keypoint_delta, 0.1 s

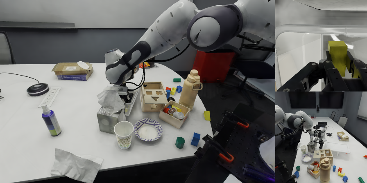R -61 572 660, 18 98 -8, -95 19 23, 29. Camera 609, 2 57 82, 100 -3 0

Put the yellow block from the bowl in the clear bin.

R500500500476505506524495494
